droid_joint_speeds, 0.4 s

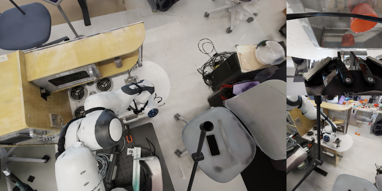R joints 0 71 -29 -96 140 133 -138, 636 -270 32, 73 7 -68, -10 100 0, 30. Camera 254 -196 1070, 28 -8 -96, -27 -96 0

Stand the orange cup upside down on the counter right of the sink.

[0.09, -0.02, -0.01, -0.14, -0.02, 0.09, 0.03, 0.10]
